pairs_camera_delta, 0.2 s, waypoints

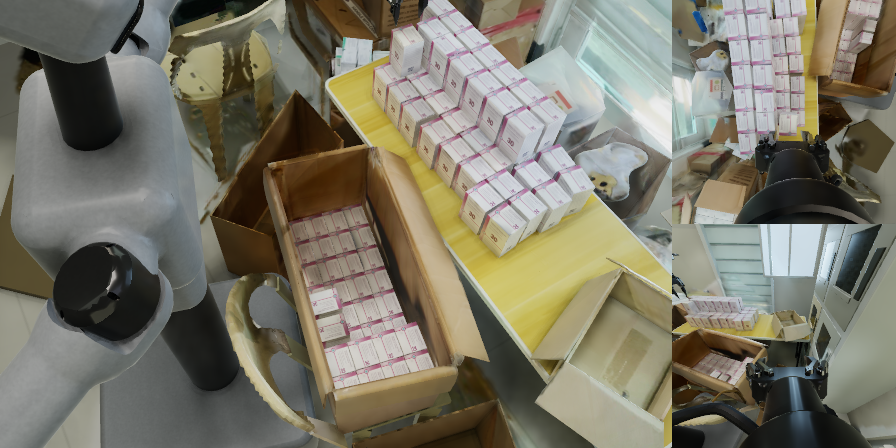R 87 333 792, 67 -10 74, 58 69 -43, 88. L 157 -450 1326, 0 52 86, -89 39 -23, 58. Camera 1131, 0 -52 -86

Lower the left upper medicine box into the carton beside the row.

L: position x=+4 y=+15 z=+11 rotation rx=-0.2 ry=+0.3 rz=+0.9 grip=-1
